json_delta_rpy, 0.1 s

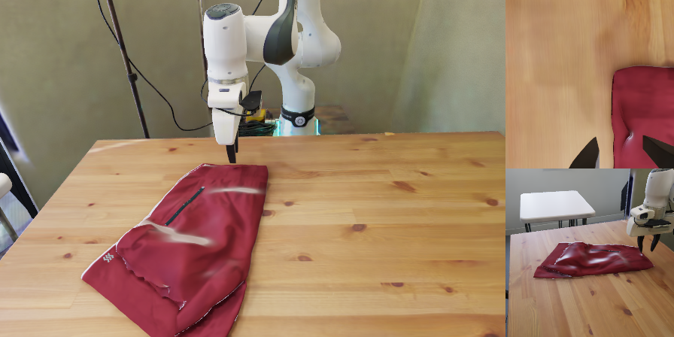R 388 -220 39, 0 0 -100, 99 -11 0, 50. Camera 1100 -178 488, -82 0 -57, 3 100 -4

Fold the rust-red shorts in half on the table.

{"arm": {"position": {"x": 0.2, "y": -0.3, "z": -1.9}}}
